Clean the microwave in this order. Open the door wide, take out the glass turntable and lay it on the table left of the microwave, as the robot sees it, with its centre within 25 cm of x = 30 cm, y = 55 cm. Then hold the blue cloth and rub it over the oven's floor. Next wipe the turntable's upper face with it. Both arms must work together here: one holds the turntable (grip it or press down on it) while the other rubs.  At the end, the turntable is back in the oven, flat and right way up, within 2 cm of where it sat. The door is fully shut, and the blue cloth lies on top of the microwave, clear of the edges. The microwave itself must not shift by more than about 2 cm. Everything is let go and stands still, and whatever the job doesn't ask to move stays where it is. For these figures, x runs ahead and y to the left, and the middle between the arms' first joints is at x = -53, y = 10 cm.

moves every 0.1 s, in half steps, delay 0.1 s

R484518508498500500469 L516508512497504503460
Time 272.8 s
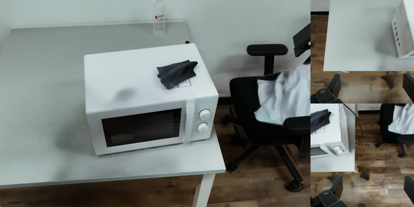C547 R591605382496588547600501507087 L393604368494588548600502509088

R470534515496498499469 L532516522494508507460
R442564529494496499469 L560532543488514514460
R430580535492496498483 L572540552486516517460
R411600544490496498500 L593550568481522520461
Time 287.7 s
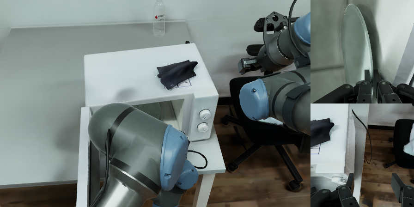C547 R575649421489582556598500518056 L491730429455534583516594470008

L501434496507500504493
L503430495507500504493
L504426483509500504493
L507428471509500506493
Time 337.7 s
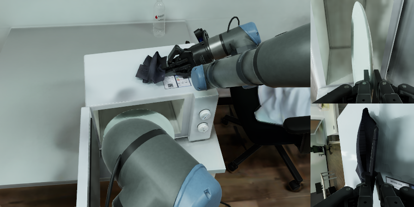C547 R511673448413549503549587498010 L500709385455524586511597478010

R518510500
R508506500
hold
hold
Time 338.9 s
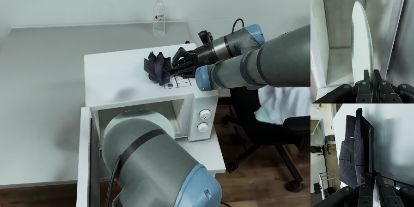C547 R513674448413549503549587498010 L500709385455524586511597479010

R521498499500500500509 L484502576
R540492497 L480504590
R562474499 L479506604
R566452498 L479506606
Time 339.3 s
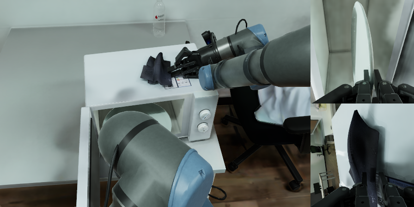C547 R518674447413550503550587498019 L497710400455524586511597479010

R579420496502504500500 L478504608
R588400493500508498500 L477504605
R611400482499524494500 L478510602
R628414473497536489500 L477514595
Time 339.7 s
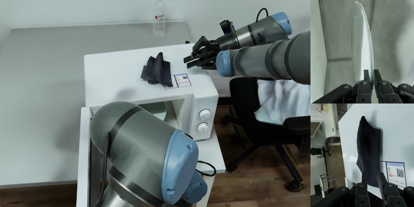C547 R534659446414551507551586495019 L493711419455524586511597479010

R640428466496548485500 L481528571
R640428466496550485500 L481540551498500500492
R630436466497548485500 L490550526495500497492
R621442469497542487500 L492550515493500496492
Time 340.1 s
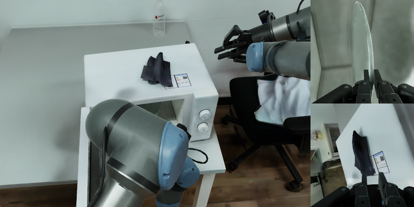C547 R555649441423558527554581479019 L490716429455525586511597478010

R594454475498534489500 L500546502493502496492
R581460479498528493500 L501544496492502498492
R553472486499520496500 L503534495495500497492
R542478489499514496500 L501532494493500496492
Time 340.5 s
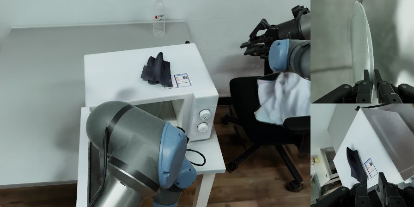C547 R574640436435564542553577465019 L490724430456530585513595473010

R517488496500506498500 L501526494495500497492
R509492496 L501524496494500499492
L500512500
L500508500
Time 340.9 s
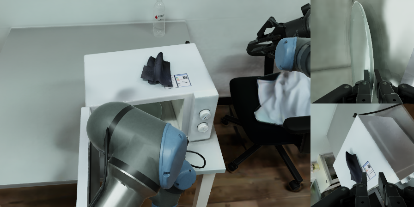C547 R576639435437564543553576463019 L490728429456533584515594471009

hold
hold
L500502500500500500514
L500502500500500500507
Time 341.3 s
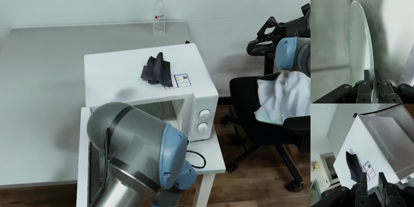C547 R576639435437564543553577463019 L490728429456533584515594471009

L508500485500500500507
L515498471
L524496452
L527492449498502500500
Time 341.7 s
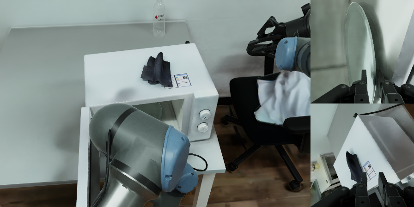C547 R576639435437564543553577464019 L492729425456533584515594471016

L530480425491502496500
L532468409485504492500
L535446387478504489500
L535436381475506486500
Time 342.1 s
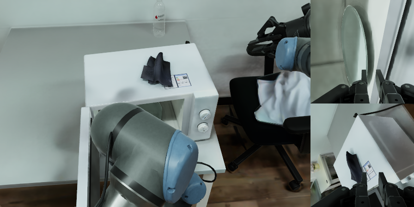C547 R576639435437564543553577464019 L498725409459541582517591463016

L517408389469508484500
L496392404465512483500
L473372432461512484500
L464366446461512484500
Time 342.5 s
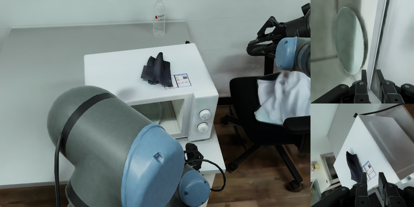C547 R576639435437564543553577464019 L498707391469561572522579443016

L457362459461512484500
L455362456461514484500
L443368453461514484500
L434374451463514485500
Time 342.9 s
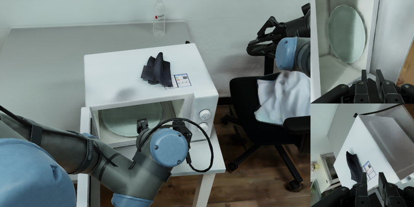C547 R576639435437564543553577464019 L490682383481580556524560423016

L405406450466512488500
L387432450469510491500
L366470451477510494500
L361486454483508494500
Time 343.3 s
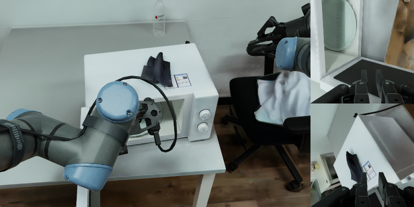C547 R576639435437564543553577464019 L471669374490591540521542412016

L354502457484508496500
L356504457484508496500
L384534462488508497500
L410562466491506496500
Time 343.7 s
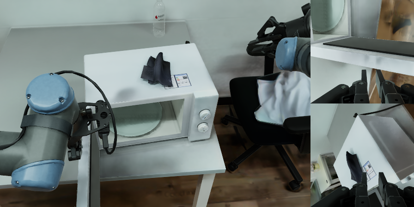C547 R576639435437564543553577464019 L446670367494594532517533407016

L458586479
L484588488
L507572496
L503554495
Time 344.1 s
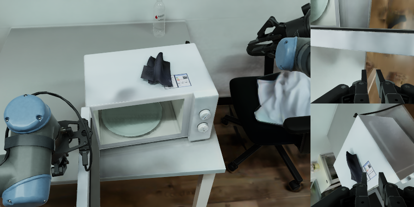C547 R576639435437564543553577464019 L441685364495595530517530406016

L502524499
L500512498
hold
hold
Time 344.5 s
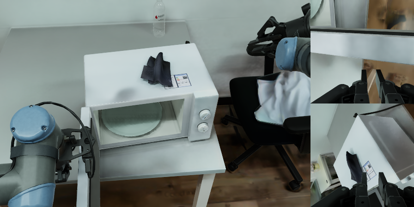C547 R576639435437564543553577464019 L441688364495595530517530406016

hold
L524498495
L549496491
L590496487
L609498485
L629500492
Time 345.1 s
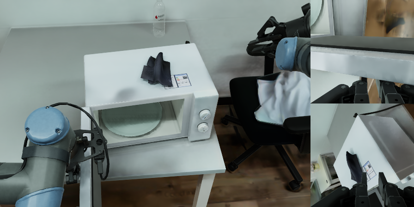C547 R576639435437564543553577464019 L454688361495595530517530406016

L631500503
L633500522
L630500531
L626500549
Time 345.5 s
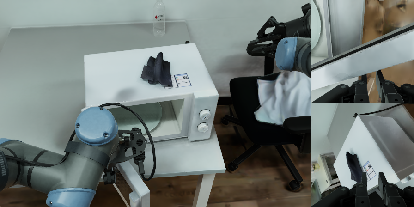C547 R576639435437564543553577464019 L477688364495595530517530406016

L622502556
L612502574
L606502581
L592502594
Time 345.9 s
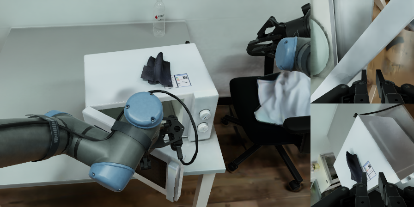C547 R576639435437564543553577464019 L498688377495595530517530406016

L587502599
L569502599
L557502594
L538502581
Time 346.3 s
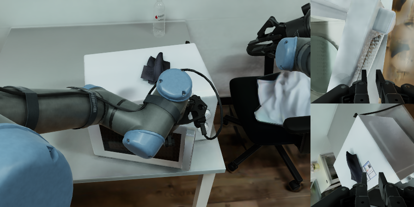C547 R576639435437564543553577464019 L511688392495595530517530406016

L532502573
L523502567
L521502567
L515502557
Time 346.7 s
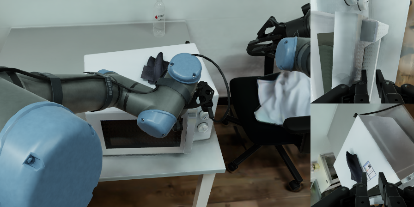C547 R576639435437564543553577464019 L516688405495595530517531406016

L512502546
L506500526
L501500513
hold
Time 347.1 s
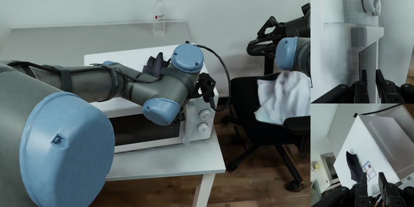C547 R576639435437564543553577464019 L518688413495595530517530406016

hold
L500502500
L500502502
L499502504
L499500506
L500498508
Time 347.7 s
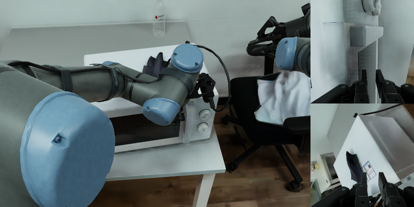C547 R576639435437564543553577464019 L518688413495595530517530406016

L500500508
L501500506
L499500506
L499498504
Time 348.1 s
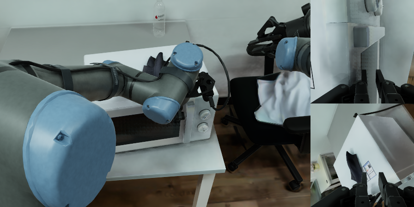C547 R576639435437564543553577464019 L518688414495595530517530406016

L499500506
L498500508
L498500510
L500500500
hold
L500498498
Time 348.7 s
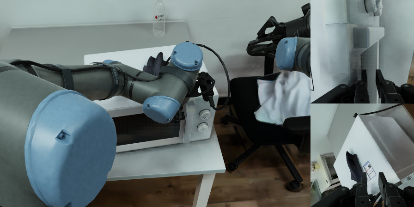C547 R576639435437564543553577464019 L518689414495595530516530406016

hold
hold
hold
L502484482500500500515
L507472465500500500515
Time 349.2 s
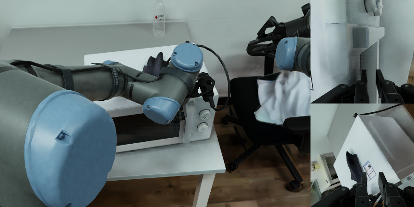C547 R576639435437564543553577464019 L518688414495595530517530406016

L501450445498500500514
L492436440
L465408442
L447392446
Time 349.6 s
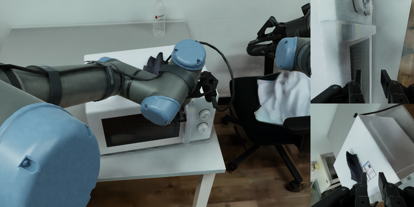C547 R576639435437564543553577464019 L517678403495596529517529406031

L427384452502498500500
L423386453502494499500
L408396455507484498500
L399404457510476494500
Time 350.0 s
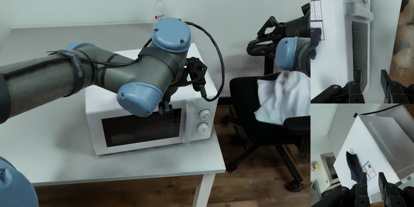C547 R576639435437564543553577464019 L505659396495595530519531407031

L387420458514466493500
L379428463517460490500
L373434465519454490500
L372434467519452488500
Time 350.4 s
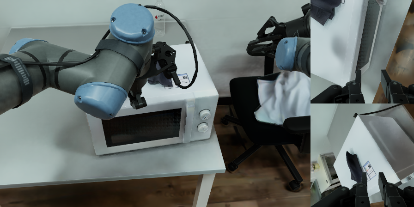C547 R576639435437564543553577464019 L482643388492592538543538418031

L377438466517454490500
L380442467517456490500
L400452472514462493500
L417460478512468495500
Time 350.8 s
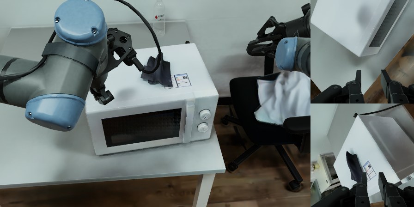C547 R576639435437564543553577464019 L460632382486588545566542438031

L444474484507480496500
L460480488505486497500
L481492493502494499500
L492498498
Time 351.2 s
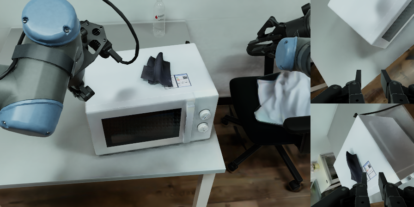C547 R576639435437564543553577464019 L453629380483587547573543446031

hold
hold
hold
hold
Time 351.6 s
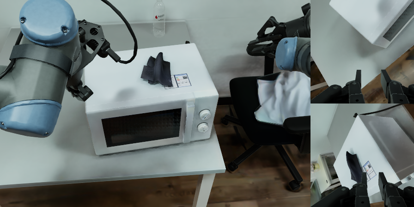C547 R576639435437564543553577464019 L452629380483587547573543447031

hold
hold
hold
hold
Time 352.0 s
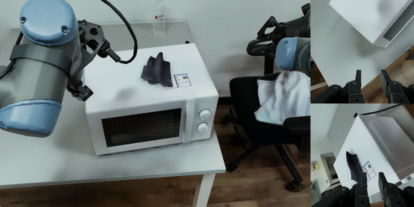C547 R576639435437564543553577464019 L452629380483587547573543447031

hold
hold
hold
hold
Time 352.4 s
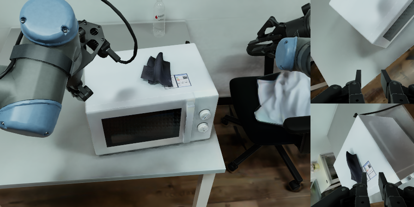C547 R576639435437564543553577464019 L452629380483587547573543447031

hold
hold
hold
hold
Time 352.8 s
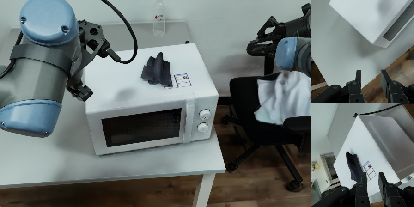C547 R576639435437564543553577464019 L452629380483587547573543447031

done
